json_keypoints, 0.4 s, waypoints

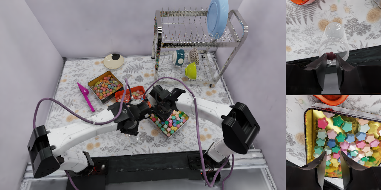R 223 -93 64, 16 18 -97, 75 -66 1, 28. L 138 80 124, 28 -3 -96, -23 -97 -3, 19. Camera -88 26 831, 52 -2 -86, -5 -100 -1
{"right": {"points": [203.7, -113.7, 180.7, 205.3, -76.8, 64.1, 241.3, -108.5, 64.4]}, "left": {"points": [104.7, 83.9, 238.8, 133.4, 60.8, 122.9, 142.6, 99.1, 124.3]}}

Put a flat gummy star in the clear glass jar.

{"right": {"points": [202.3, -114.8, 175.0, 202.4, -77.3, 58.6, 238.8, -108.4, 58.4]}, "left": {"points": [108.7, 81.8, 241.0, 138.1, 46.9, 126.7, 150.7, 99.8, 126.8]}}
